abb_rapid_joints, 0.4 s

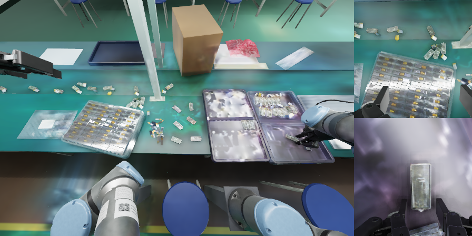R joints -124 -103 -125 -43 90 -95, 309 -671 17, 0 0 -100, 87 -50 0, 39. L joints -45 -54 -111 -84 71 40, 374 374 408, 48 2 -88, 1 -100 -2, 88. Camera 125 0 640, 45 1 -89, 1 -100 0
T_ROB_R: MoveAbsJ [-123.7,-102.6,-124.8,-42.6,90.1,-94.5], vmax, fine, tool0;
T_ROB_R: g_MoveTo 38.9;
T_ROB_L: MoveAbsJ [-44.8,-53.7,-110.7,-83.8,71.2,40.4], vmax, fine, tool0;
T_ROB_L: g_MoveTo 87.6;

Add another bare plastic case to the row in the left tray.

T_ROB_R: MoveAbsJ [-123.6,-102.7,-124.9,-42.6,90.0,-94.5], vmax, fine, tool0;
T_ROB_R: g_MoveTo 8.0;
